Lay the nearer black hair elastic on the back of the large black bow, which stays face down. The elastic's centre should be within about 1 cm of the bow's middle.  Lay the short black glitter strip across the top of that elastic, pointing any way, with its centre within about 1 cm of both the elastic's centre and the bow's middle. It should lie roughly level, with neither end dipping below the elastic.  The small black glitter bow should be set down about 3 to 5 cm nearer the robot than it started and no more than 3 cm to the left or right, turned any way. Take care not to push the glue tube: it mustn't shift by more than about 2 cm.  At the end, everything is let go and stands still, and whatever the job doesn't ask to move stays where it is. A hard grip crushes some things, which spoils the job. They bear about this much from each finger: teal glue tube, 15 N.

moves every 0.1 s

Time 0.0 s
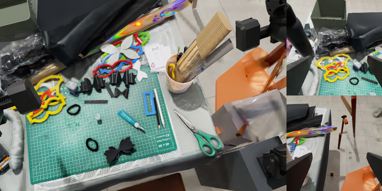C572 R566628345472565571593501536086 L420626295475562574594496535087

L507509497496498498500
L514518493493496495500
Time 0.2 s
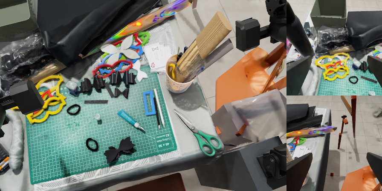C572 R566628345472565571593501536086 L422628294475565572593495536087

L524532488487493492490
L531542484482491489490
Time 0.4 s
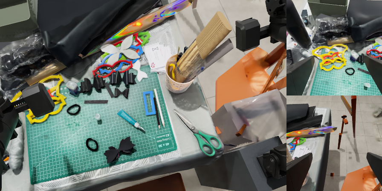C572 R566628345472565571593501536086 L427635291476573564591494542076

L535546482480489488492
L535548481480489488495
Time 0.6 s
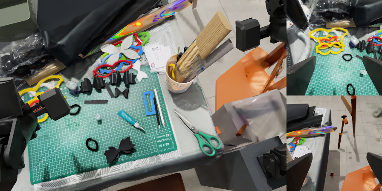C572 R566628345472565571593501536086 L434644288477583550587494550070

L537549481480489488491
L536548481480489487495
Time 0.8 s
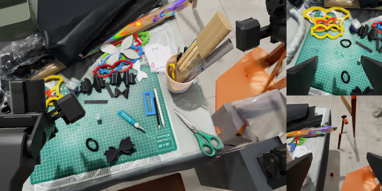C572 R566628345472565571593501536086 L442653284481591536582495557063

L536547482480489487491
L537548481480489488500
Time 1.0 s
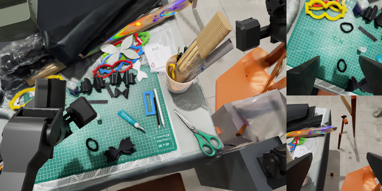C572 R566628345472565571593501536086 L449663280486597522577496564057

L533542484482491489492
L529536486485492490500
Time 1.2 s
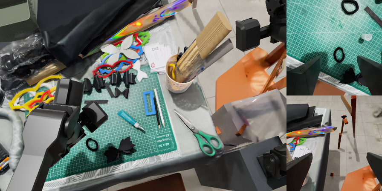C572 R566628345472565571593501536086 L455671277492599509572499569052

L520524490490494493495
L514517493493496496500
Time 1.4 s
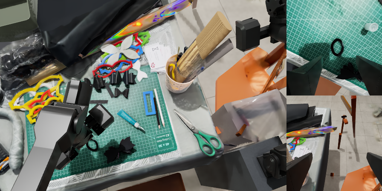C572 R566628345472565571593501536086 L459676275496600502569501572050

L506507498497498498500
L502503500
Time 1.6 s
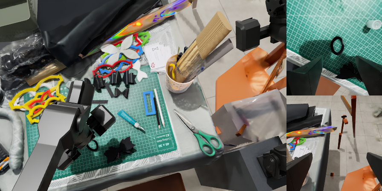C572 R566628345472565571593501536086 L460677274497600500569502572050

hold
hold
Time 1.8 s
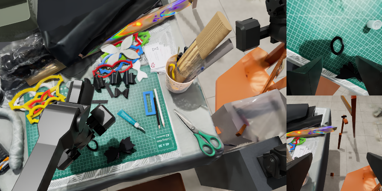C572 R566628345472565571593501536086 L460677274497600500569502573050

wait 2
L501508500
L500516499501500498500
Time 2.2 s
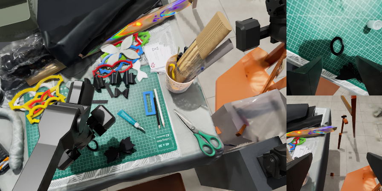C572 R566628345472565571593501536086 L460679274497600500569502573050

L500526498
L500531499501499498500
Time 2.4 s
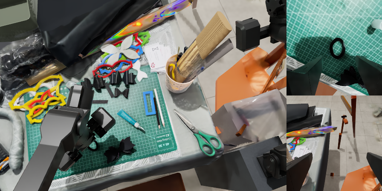C572 R566628345472565571593501536086 L459683274499600501568500573050

L500528498
L500522500
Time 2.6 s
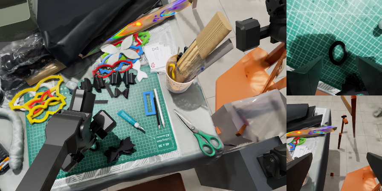C572 R566628345472565571593501536086 L459690274499600502568499573050

L501514501
L500511499
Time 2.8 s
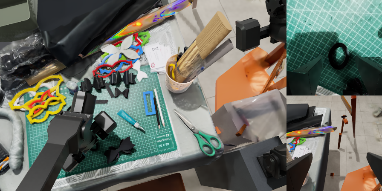C572 R566628345472565571593501536086 L459693274499600502568499573050

L500507500
L500506499
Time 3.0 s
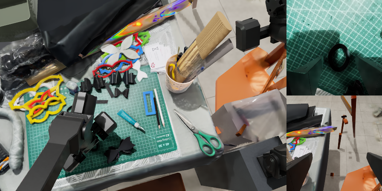C572 R566628345472565571593501536086 L459694274499600502568499573050

L500502500500500500495
L500501500499500500495
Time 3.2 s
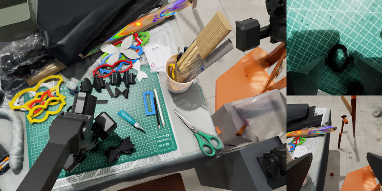C572 R566628345472565571593501536086 L460694274500600502568499573044

L500501500499500500492
L500500500500500500492
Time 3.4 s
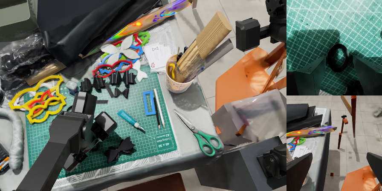C572 R566628345472565571593501536086 L460694274500600501568499573037

L500500500500501500492
L499501499499500500492
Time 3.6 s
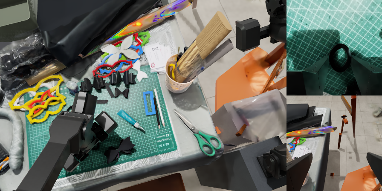C572 R566628345472565571593501536086 L460694274500600502568499573031

L500500499500500500492
L499500500500500500492
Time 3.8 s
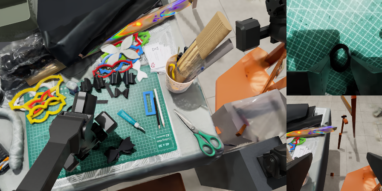C572 R566628345472565571593501536086 L460694274500600501568499573028

L500501500500500500495
L500500500500500500495
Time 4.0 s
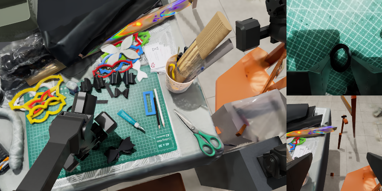C572 R566628345472565571593501536086 L460694274500600501568499573028

L500500500500500500506
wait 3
L500489500
L500479499
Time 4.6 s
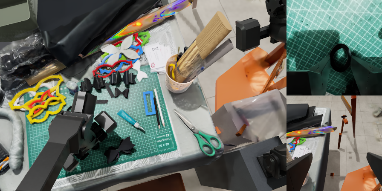C572 R566628345472565571593501536086 L460692274500600501568499573028

L506468499500506501500
L511464497500512501500
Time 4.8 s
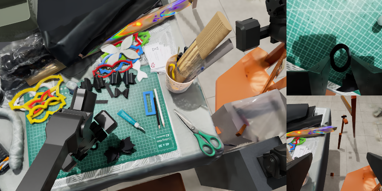C572 R566628345472565571593501536086 L461686273499600500572501570028

L516474496501525501500
L518486495501535500500
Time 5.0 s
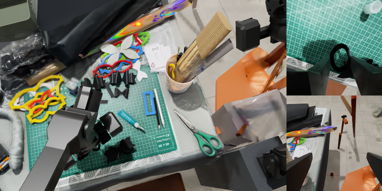C572 R566628345472565571593501536086 L464681272499600500584500555028

L522495495500540500500
L523496495500540500500
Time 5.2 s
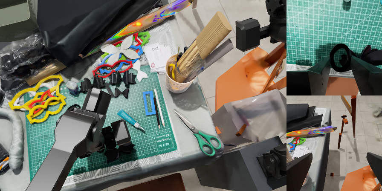C572 R566628345472565571593501536086 L468680271500600500596500529028

L524497494501540501500
L524498494501540500500
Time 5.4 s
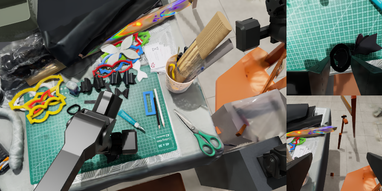C572 R566628345472565571593501536086 L473680270500600500600500501028

L521498495500535500500
L518498496500529500500
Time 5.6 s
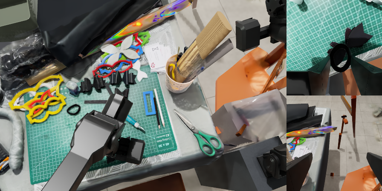C572 R566628345472565571593501536086 L477680269500600500597500478028

L513498497501521500500
L508499498501514500500
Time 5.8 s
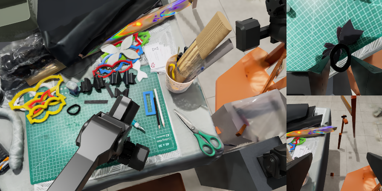C572 R566628345472565571593501536086 L480680268500600500594500465028

L504499500500506500500
L501498501
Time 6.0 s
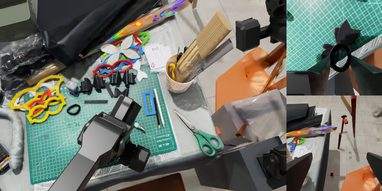C572 R566628345472565571593501536086 L480680268500600500592500461028

hold
hold
